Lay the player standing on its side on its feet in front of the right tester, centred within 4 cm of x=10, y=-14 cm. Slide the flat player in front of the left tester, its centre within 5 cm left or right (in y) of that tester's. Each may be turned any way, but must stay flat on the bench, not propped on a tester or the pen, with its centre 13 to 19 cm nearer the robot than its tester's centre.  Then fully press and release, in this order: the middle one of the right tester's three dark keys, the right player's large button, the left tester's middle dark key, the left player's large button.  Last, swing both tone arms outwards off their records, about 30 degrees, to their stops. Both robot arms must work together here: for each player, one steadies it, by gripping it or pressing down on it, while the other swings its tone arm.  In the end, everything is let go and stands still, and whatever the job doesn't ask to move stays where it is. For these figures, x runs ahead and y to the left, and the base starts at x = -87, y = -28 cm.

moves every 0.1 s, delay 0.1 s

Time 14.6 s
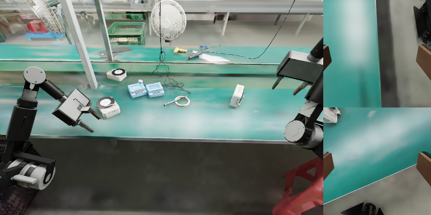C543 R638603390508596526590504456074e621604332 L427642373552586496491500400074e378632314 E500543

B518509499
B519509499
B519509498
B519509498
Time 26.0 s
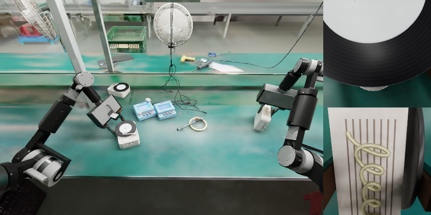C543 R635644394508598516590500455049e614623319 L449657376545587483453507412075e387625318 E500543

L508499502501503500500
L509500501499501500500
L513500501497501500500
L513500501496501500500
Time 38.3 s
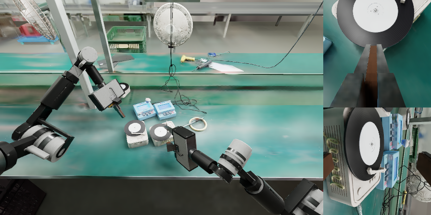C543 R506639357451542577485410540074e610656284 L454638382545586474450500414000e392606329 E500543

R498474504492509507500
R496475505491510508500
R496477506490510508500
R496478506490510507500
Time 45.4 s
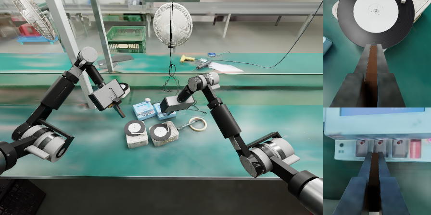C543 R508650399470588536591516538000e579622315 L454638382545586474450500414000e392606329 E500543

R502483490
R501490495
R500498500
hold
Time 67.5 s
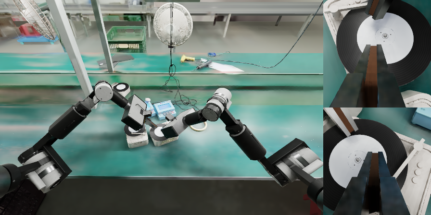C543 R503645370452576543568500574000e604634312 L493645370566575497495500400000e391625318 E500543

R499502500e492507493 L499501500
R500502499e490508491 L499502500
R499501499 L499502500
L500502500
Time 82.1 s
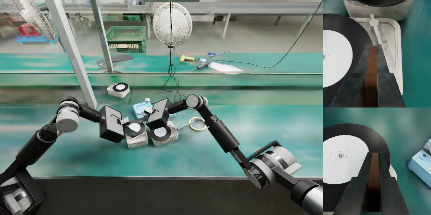C543 R472645381421559517521500598000e583632309 L470644360561577520530500405000e372638304 E500543

R520471499 L489471506
R525468498 L487468506
R526468499 L487468506
R526468499 L488468506
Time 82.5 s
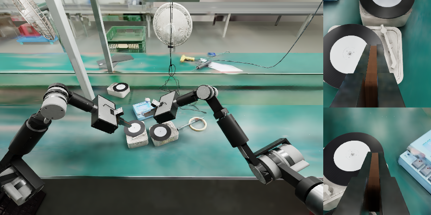C543 R482632380421559517521500598000e589630312 L465631363561577519530500405000e369631311 E500543

R519476500 L492477504
R513484501 L495485503
R506492500 L497492502e494492505
R501497500e496502498 L499498501e495495502
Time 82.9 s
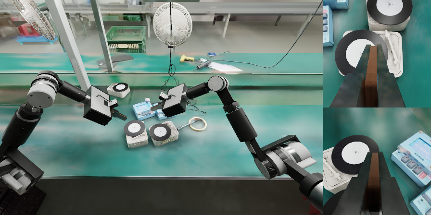C543 R489623380421559517521500598000e594628315 L462622364561577520530500405000e368625315 E500543

Re495502497
hold
hold
R504496499500500498540 L498496500499500500540
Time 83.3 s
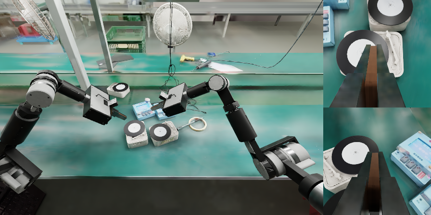C543 R489622380421559517522500598000e593628315 L461622364561577520530500405000e367624315 E500543

R507492498499500496540 L496492500500500500540
R514484497498500492540 L492484501500500500540
R520477496498500488534 L489478502500500500534
R520473497498500488520e491470517 L488477503501500500520
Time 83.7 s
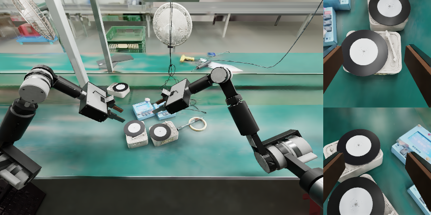C543 R493619378426565516521501598054e593624318 L459619364561577519530500405053e366621317 E500543

R520473496498500488500e487470514 L488477502500500500505
R513480497499500492500 L491483502
R508487499499500495500 L494489501
R504494499 L497494500
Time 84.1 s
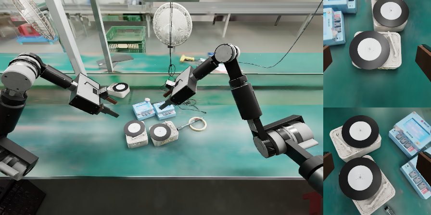C543 R501609377438577514521500598074e590611325 L454610365561577519530500405073e363615320 E500543

R501498500e495501498
Re495503497
hold
hold
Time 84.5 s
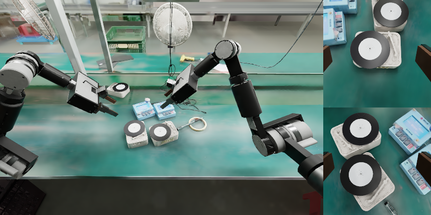C543 R503608376440579513521500598074e589610326 L454608365561577519530500405073e363615320 E500543

hold
hold
hold
hold
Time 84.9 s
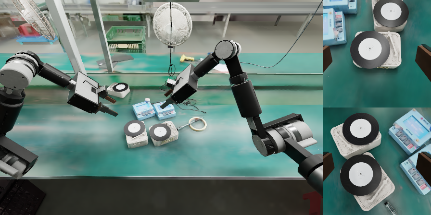C543 R503608376440579513521500598074e589610326 L454608365561577519530500405073e363614320 E500543

hold
hold
hold
hold
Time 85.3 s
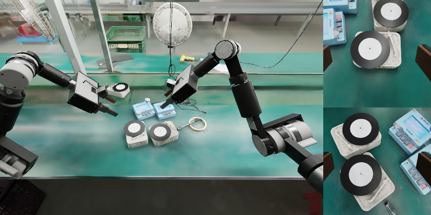C543 R503608376440579513521500598074e589610326 L454608365561577519530500405073e363614320 E500543

hold
hold
hold
hold
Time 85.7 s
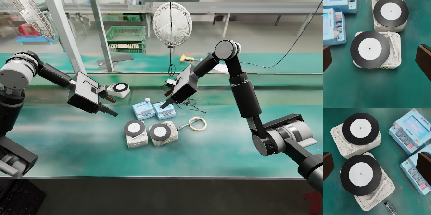C543 R503608376440579513521500598074e589610326 L454608365561577519530500405073e363614320 E500543

done
